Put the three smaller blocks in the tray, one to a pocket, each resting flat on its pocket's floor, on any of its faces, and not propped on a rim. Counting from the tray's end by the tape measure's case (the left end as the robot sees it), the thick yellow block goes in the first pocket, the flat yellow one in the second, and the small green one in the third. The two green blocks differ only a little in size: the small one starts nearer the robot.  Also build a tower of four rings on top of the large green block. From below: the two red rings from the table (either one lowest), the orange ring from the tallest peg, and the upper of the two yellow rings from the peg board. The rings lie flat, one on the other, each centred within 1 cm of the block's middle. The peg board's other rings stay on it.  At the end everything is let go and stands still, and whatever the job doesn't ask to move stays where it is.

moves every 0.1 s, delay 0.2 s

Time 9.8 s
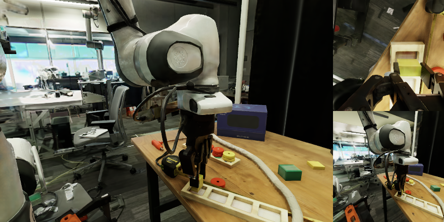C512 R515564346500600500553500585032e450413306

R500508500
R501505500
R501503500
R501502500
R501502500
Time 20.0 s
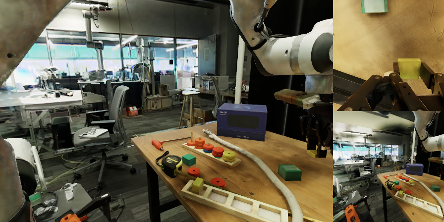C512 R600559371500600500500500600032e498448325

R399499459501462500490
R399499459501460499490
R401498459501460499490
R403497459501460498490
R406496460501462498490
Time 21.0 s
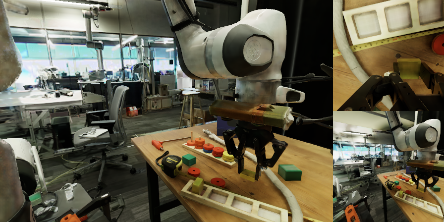C512 R541562346497600498424499565032e467418309

R460506483503489497490
R474510488503493497490
R486506493502496497490
R493502497502497497490
R498499499502498497490
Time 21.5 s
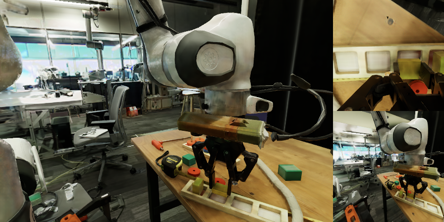C512 R526566340497600498416499554032e458415307

R499497500502498497490
R499497500502498497490
R499497500502498497490
R498497499
R499497499
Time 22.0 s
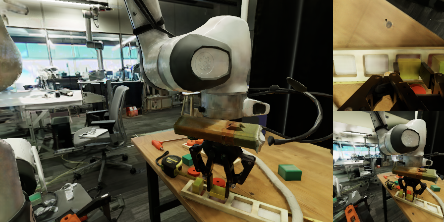C512 R526567340499600499415500553032e458415307

R499497499
R500498499
hold
hold
hold
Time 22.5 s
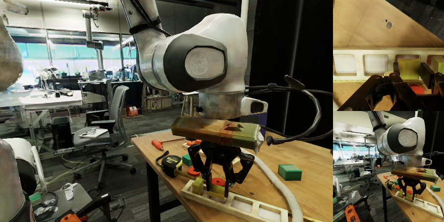C512 R525566339500600500415500552032e456414306

hold
hold
R501501502
R502502503500501501490
R502502503
R502502503
R502502503
R502502503
R502502503
R502502503
R501502502
R501501502
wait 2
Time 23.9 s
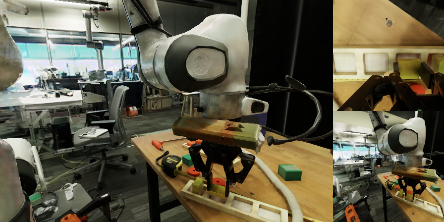C512 R526566340500600500415500553032e457415307

hold
R498499500
R498499499
R498499499
hold
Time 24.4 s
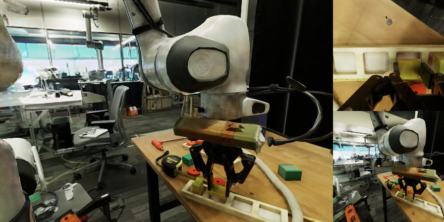C512 R526566340500600500415500553032e458415307

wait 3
R500500500
R500502500
R500503499
R499504499
R499504499
R499504499
R499504499
R499504499
R499504499
R500503499
R501502499
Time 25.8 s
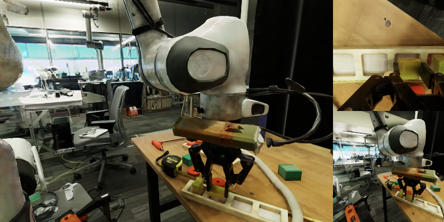C512 R525567340499600500415499553032e458415307

hold
R502500499
hold
hold
hold
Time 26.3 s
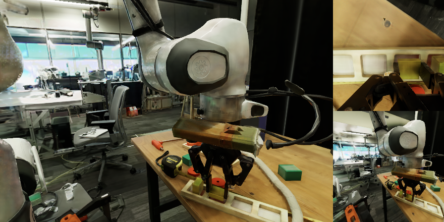C512 R525567340499600500415499553032e459415307

hold
hold
hold
R500499500500500500514
R500499500500500500512
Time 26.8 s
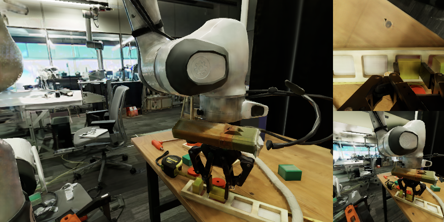C512 R526568340500600500415500553032e459415307

R500499501500500500512
R500499501500500500506
hold
hold
hold
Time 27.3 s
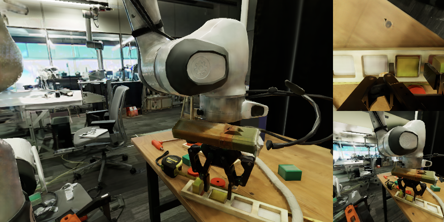C512 R526567340500600500415500553044e457415307

hold
R500486501
R499473503500502500500
R494468521500506500500
R488466539500510501500
R481472563500515501509
R476479578500519502509
R474485583500521503506
R476489582500521503500
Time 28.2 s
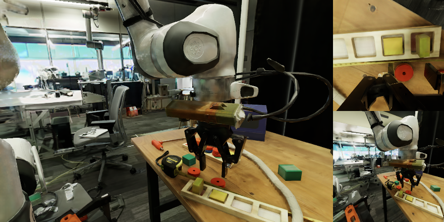C512 R523558354503600500423502563053e451413307

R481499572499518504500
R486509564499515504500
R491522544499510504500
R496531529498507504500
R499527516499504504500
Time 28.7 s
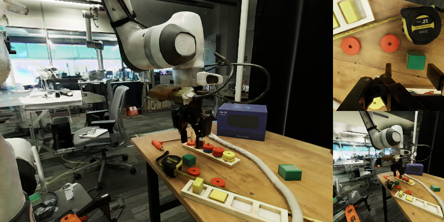C512 R515555380503600501438501579053e452415313

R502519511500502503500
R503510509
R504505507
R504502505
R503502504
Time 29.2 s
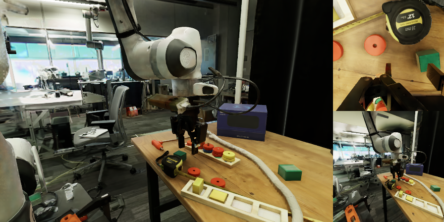C512 R514561383501600500441500581053e459417317

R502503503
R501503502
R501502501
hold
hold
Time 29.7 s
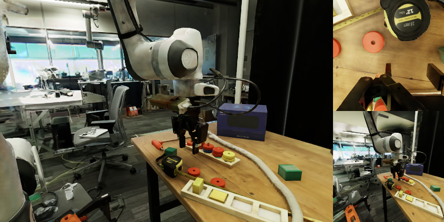C512 R514562384500600500441500581053e460418317

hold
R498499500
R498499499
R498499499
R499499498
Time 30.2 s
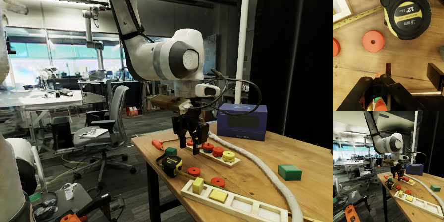C512 R515562384500600501441500581053e461418317

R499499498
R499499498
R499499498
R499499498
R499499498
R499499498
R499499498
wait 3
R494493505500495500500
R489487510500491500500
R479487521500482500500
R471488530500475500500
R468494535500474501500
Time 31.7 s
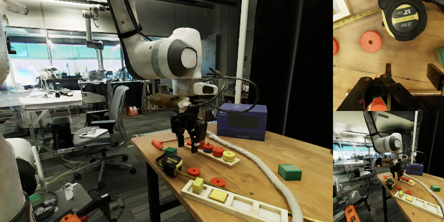C512 R511560387500600500433501574053e459417318

R468500536500475501500
R476507530501482501500
R484514524501489501500
R493514517501494501500
R499513514501496501500
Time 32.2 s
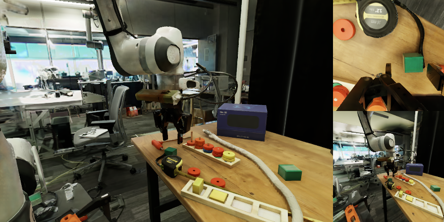C512 R501559395501600499418501558053e456417319

R502509513
R503507513
R503506512
R502505512
R502505510
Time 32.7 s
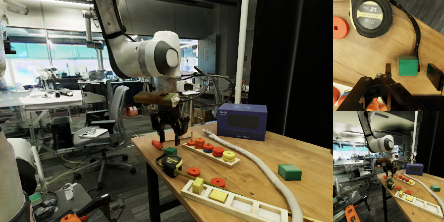C512 R500561396500600498417501555053e458418320

R502505507
R502503504
R501502501
R501500500
hold
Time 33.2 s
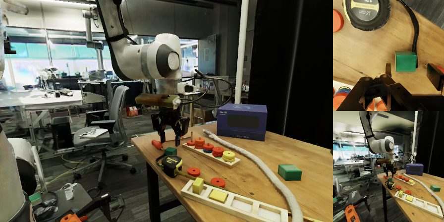C512 R500562399500600500416500555053e460419322

R500498499
R500498499
R500498499
R500498499
R500498499
R500498499
R500498499
R500498499
R499498499
R499499498
R499500498
R499500498
R498500498
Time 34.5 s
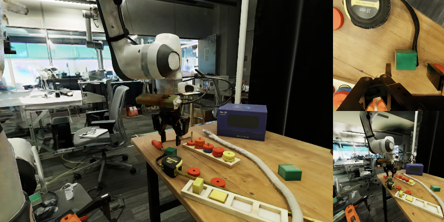C512 R500562399500600500416500555053e460419322

R498505498
R498509498
R499513498500499500500
R500514499
R500515501
R500516502
R500517503
R499516503
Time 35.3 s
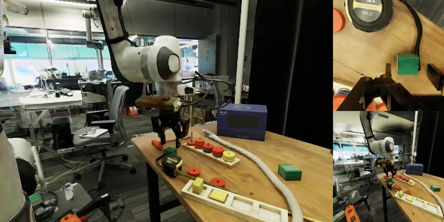C512 R500564398500600499415501553053e461419322

R499513503501501501490
R499510504501502501490
R500508504501502500493
R501506504
R501506504
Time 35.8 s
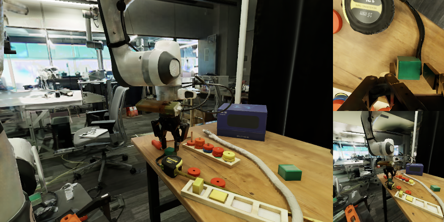C512 R500567398500600499415500552042e463420324

R500506503
R500505502
R500503502
hold
R501499502
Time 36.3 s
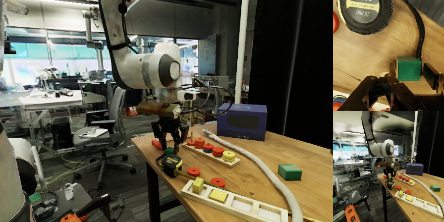C512 R500568398500600500416500554042e464421324

R501498502500500500460
R501498501500499500460
R501499500499499500461
R500499499499499501467
R500500499499500501467
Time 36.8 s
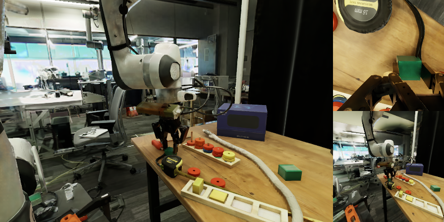C512 R500568399500600501416500554034e464421325

R500500499499500501467
hold
R499500498
hold
hold
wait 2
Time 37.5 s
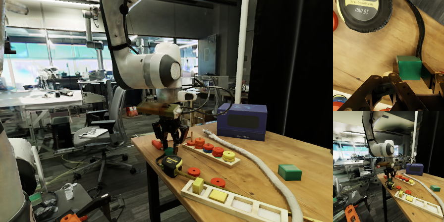C512 R500568399500600500416500554034e464421325

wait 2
R500486499
R500473499
R506455488
R512442476
R523447453
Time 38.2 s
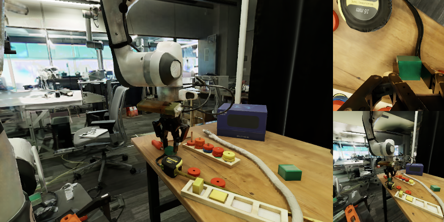C512 R501565399498600500416498554034e461420322

R530457434500499497490
R534477419500499497490
R536493412
R536502411
R536506414
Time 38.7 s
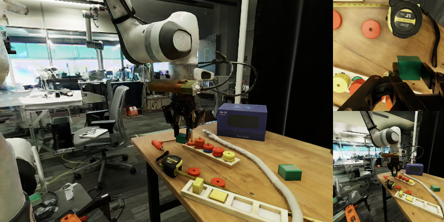C512 R513551380498600500415498553034e451414312

R537507418
R538507421501499497490
R536509427501499496490
R534512432501499496490
R528518444501499496490
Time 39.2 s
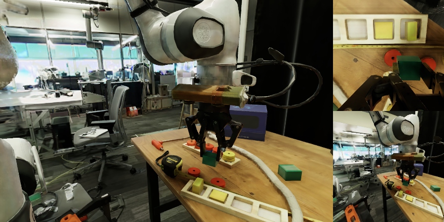C512 R529554347496600499416497553034e452413306

R523525454500499496490
R515529471500499497490
R509530483500498497490
R506522491499498497490
R505514495499498497490
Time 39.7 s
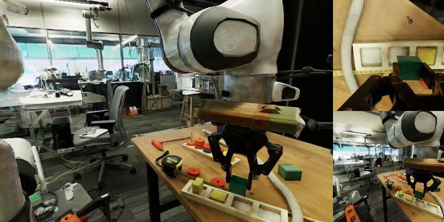C512 R535561334497600501416497554034e457414305

R505506496499499496490
R506502496499499496490
R506500496499499496490
R505500496499499496490
R503501496500500497490
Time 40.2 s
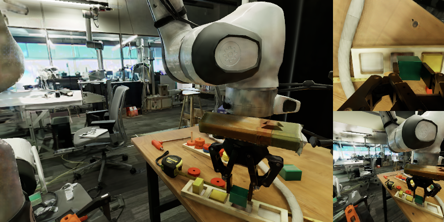C512 R535564334497600500415497552034e461415305

R501502496
R499502497
R498501498
hold
hold
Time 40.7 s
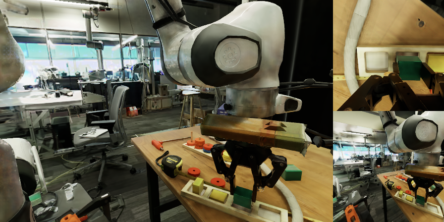C512 R536564333500600500415500552034e461415305

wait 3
R501502501
R501505502
R502506502
R500509502
R499511501
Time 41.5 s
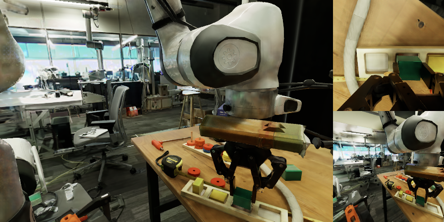C512 R536564333500600500415500553034e461416305

R499509501
R499507501
R500504501
R501502501
R501502501
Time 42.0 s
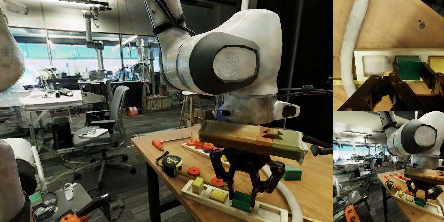C512 R536567333500600500415500553034e463416306

R501502501
R501502501
hold
hold
hold
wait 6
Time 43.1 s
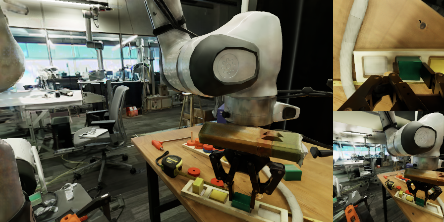C512 R536567333500600500415500552034e463416306

hold
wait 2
R499499500500500500514
R499499500500500500514
R499499500500500500514
R499499500500500500508
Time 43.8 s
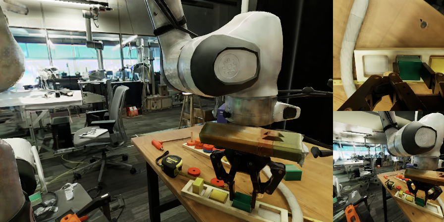C512 R536567333500600500415500552039e464417306

hold
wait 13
R498488504
R496477509
R489473528499500501508
R483473546500499501508
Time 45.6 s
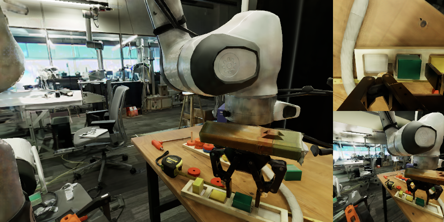C512 R536566334500600500415500552048e462416306

R481485557500499501506
R480497559
R486513543
R492524527
R500524514
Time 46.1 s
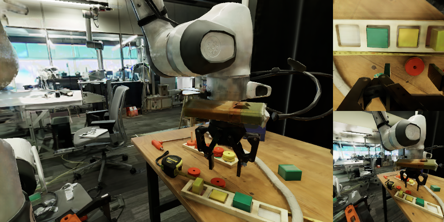C512 R530559351501600501414501552056e456415308

R505520508
R507513507
R507509506
R507506506
R506506505
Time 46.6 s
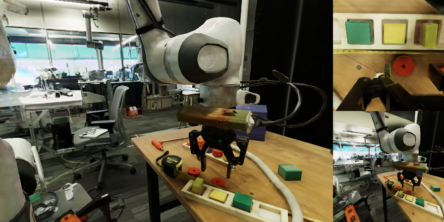C512 R528564353499600499415499552056e460416310

R505506504
R503505503
R502503502
hold
hold
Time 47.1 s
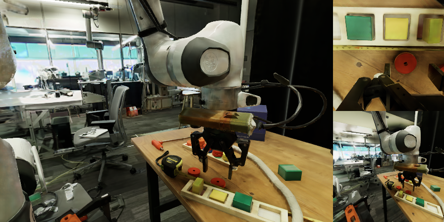C512 R529566355499600500414499552056e462417311

hold
R499498499
R499498499
R499499499
R499499499
R499499499
R499499499
R499499499
R499499499
R499499499
R499499499
R499499499
R499499499
R499499499
R499499499
R498499499
R498500499
R498500499
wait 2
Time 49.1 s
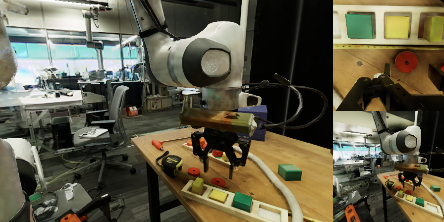C512 R530565355500600500414499552056e462417311

hold
R500504500
R500508500
R501510500
R502512500
R503514501
R504516501
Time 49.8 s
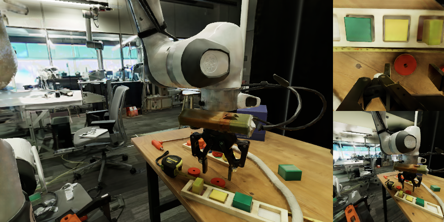C512 R529566354499600500414500552056e462417311

R504516501
R504514501500500500490
R505511501500500500490
R505509501500500499492
R506507501
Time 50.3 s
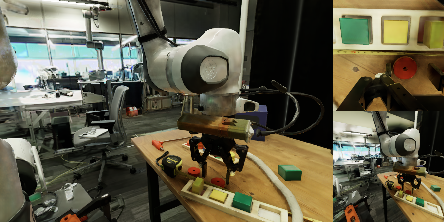C512 R528569354499600499414500551045e464418312

R506507501
R505507501
R504506501
R503505502
R502502503
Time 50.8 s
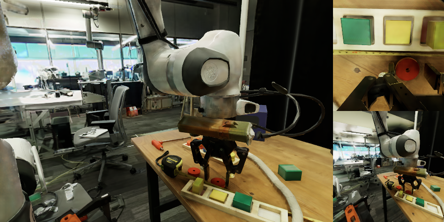C512 R529570354500600500414500552045e465418312

R502500503
R502499503500500500460
R502499501500500500460
R501499500500500501460
R499500499500500501465
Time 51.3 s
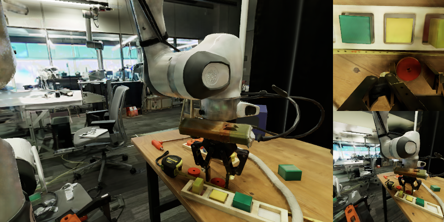C512 R530571355500600500414500551036e467419313

R499500499500500501465
R498500499500500501465
R499499499
R499499499
R499499499
R499499499
R499499499
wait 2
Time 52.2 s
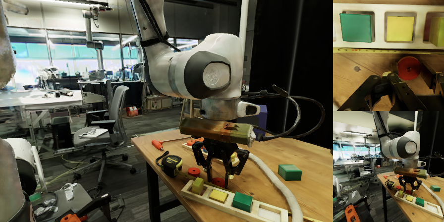C512 R530571355500600500414500552036e467419313

hold
hold
hold
hold
hold
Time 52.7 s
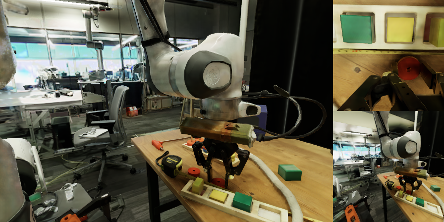C512 R530571354500600500414500552036e467419312

hold
R503489501
R507479501500501500490
R526472504500504499490
R544468506500506499490
R562471509500510499490
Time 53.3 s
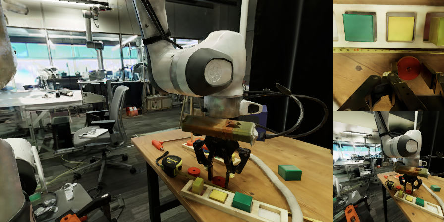C512 R533566355499600500415499553036e467419312

R573476510500512500490
R580484511500515500490
R583492512500516500490
R579501513499515501490
R575507513499513501490
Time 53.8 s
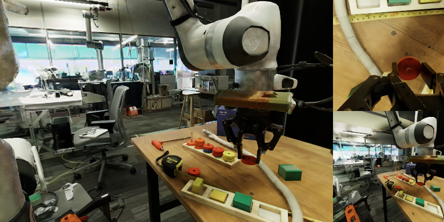C512 R555555357501600501422500562036e470421312

R564517511499510501490
R556524509499509501490
R539529506498507501490
R526531504498505500490
R515525503498504500490
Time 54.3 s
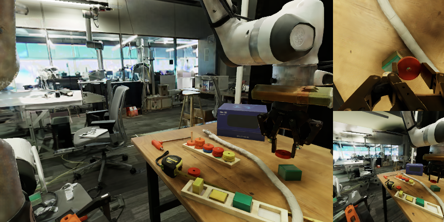C512 R577557361499600502428498570036e484429315

R510517501498503499490
R508510500498503498490
R507506500498503498490
R506506499498503498490
R506506499498502498490
